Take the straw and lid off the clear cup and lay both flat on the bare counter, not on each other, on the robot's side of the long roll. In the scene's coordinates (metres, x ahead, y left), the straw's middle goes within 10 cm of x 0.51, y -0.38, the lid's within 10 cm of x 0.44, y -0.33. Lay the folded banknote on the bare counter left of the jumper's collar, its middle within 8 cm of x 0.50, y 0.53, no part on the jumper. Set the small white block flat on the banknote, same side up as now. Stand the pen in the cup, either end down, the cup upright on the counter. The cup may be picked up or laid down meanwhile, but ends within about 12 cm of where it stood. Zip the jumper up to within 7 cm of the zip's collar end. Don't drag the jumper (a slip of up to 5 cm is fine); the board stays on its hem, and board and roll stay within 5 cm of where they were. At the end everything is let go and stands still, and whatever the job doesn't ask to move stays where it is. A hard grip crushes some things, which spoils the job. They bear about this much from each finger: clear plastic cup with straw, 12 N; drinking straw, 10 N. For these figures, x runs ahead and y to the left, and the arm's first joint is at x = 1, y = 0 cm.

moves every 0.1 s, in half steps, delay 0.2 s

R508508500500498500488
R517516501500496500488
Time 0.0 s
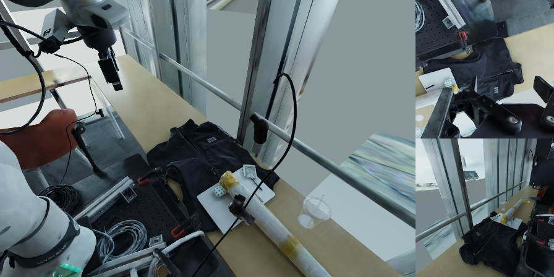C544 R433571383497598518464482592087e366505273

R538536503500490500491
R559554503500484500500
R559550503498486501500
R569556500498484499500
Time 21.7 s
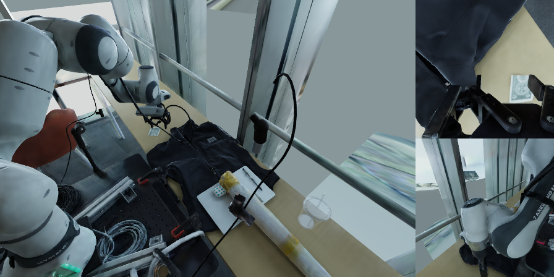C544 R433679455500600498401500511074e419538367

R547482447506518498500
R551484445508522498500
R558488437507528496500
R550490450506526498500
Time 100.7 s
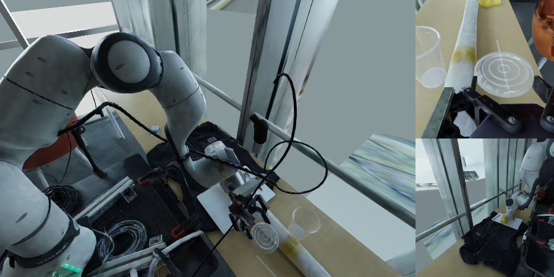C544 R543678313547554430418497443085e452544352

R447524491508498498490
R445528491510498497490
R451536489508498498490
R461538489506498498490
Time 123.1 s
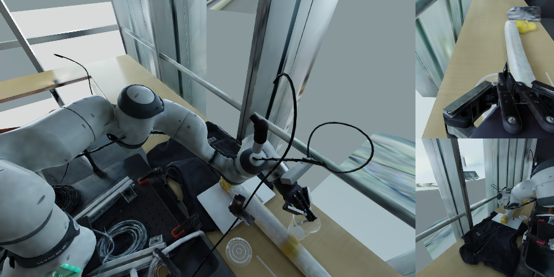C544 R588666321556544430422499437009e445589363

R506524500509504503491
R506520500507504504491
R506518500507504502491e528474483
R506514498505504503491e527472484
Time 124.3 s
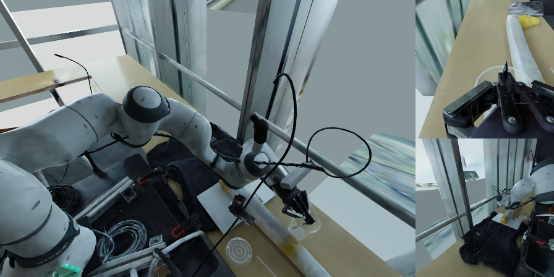C544 R590671321555547431422500438009e450587360

R496502499
R496504499
R495502497
R497498497
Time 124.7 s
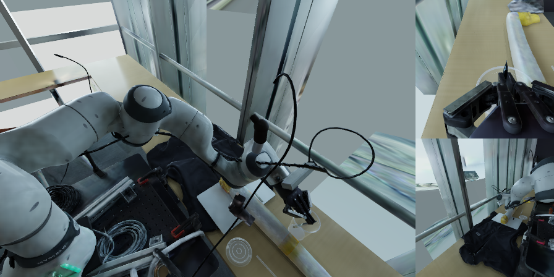C544 R590671321555548431421501438009e451585360

R499498496
hold
hold
hold
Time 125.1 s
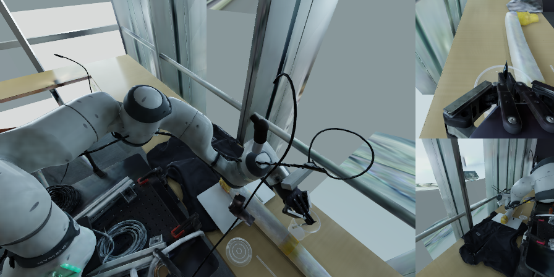C544 R589671321554548431421500439009e451586360

hold
R500498500498498501525
R500496500498498499525
R499494502499498498524
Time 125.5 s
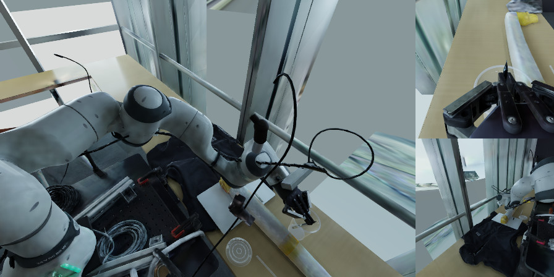C544 R589671321554548431421500438014e451586360

R497490505499500498515e499484502
R491480513499500498507e494472508
R484470517
R472456531
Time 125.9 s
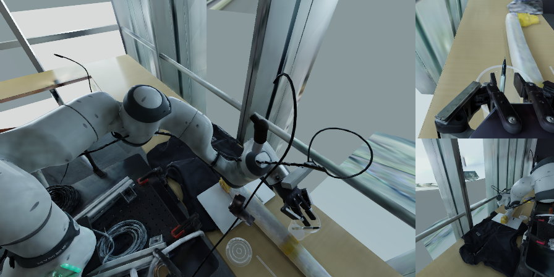C544 R590670322555546430422498437034e450584361

R458444542506504500500
R441432553504504501500
R428424561504504501500
R412420570504504501500
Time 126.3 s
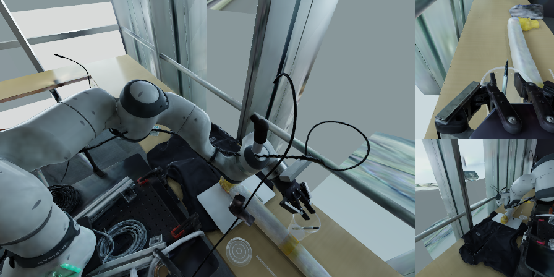C544 R588665327556546431423499437034e447581363

R403418573505504503500
R403424568505506503500
R409432558505506503500
R428450538505504503500
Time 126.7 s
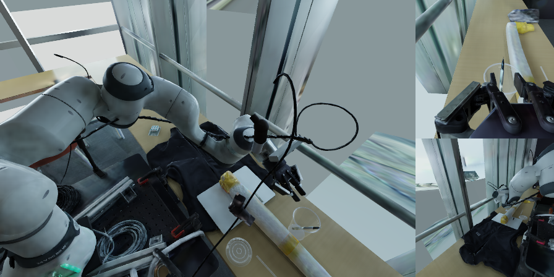C544 R578653340556545431423499437034e437573370

R446464522505504503500
R466480504505504503500
R479488494505504503500
R488492489
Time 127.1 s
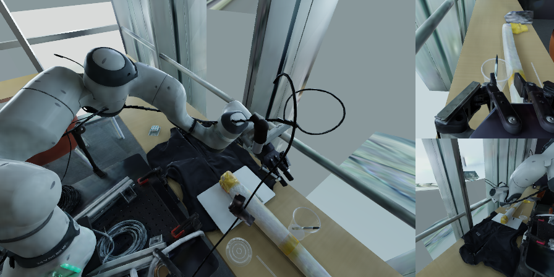C544 R570647347555545430422499437034e429567373

R489494491
R490494495
R491494497
R491494498
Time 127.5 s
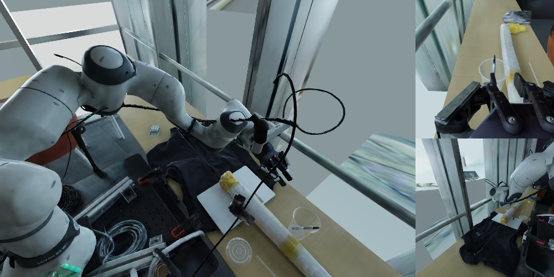C544 R569646346555545430422499438034e428565373

R492498500
R492502502
R495506504
R497508503
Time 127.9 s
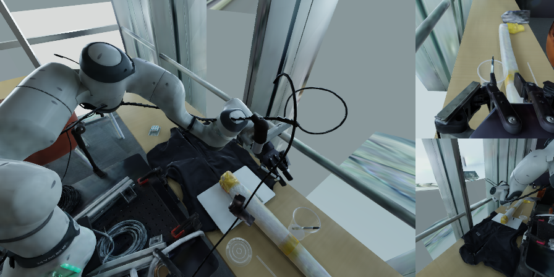C544 R568645345554547430421499439034e428563373

R501506502
R504504501
R506502500
R506500500
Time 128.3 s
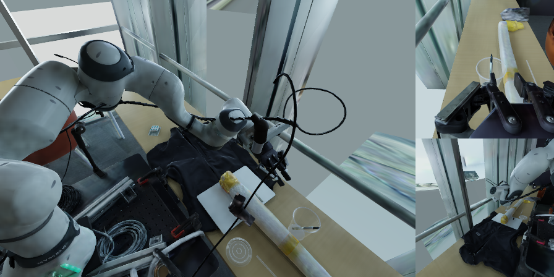C544 R567646345553548430421499439034e428562373

R506500500
R506500500
R506500498
R506500498
R506500498
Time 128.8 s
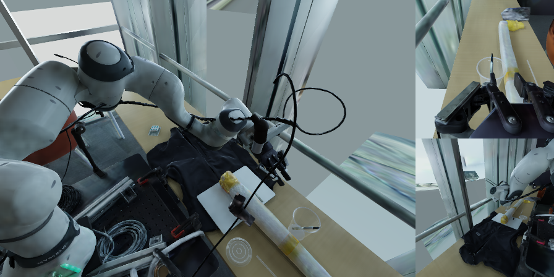C544 R568646346554548430421499438034e428563373

R506500498
R506500498
R506500498
R504500499
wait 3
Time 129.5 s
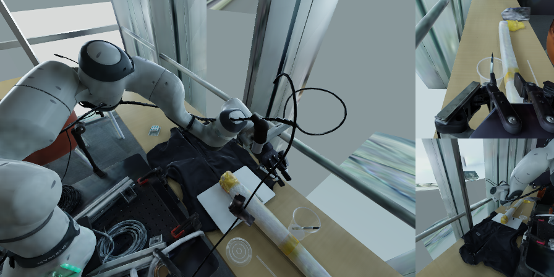C544 R568646345554548430421499439034e428563373

hold
hold
hold
hold
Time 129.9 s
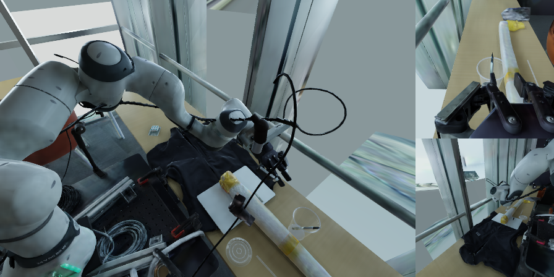C544 R568646345554548430421499438034e428563373

done
